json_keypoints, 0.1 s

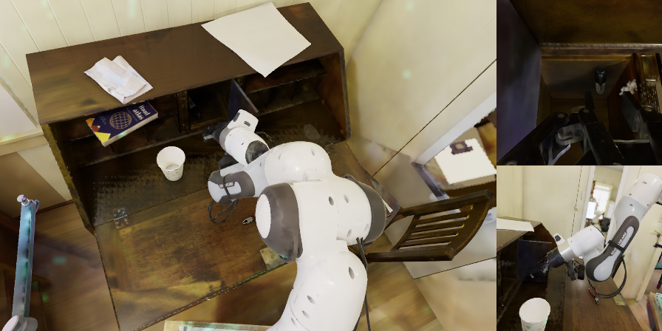R 692 212 101, 67 35 -65, -47 88 -1, 33. Camera 58 185 1017, 47 -9 -88, 5 -99 13
{"arm": {"points": [611.7, 169.4, 179.4, 704.9, 188.2, 101.5, 679.8, 235.3, 101.0]}}

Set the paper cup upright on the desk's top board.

{"arm": {"points": [611.1, 174.4, 174.7, 701.5, 193.2, 93.7, 676.8, 239.4, 93.8]}}
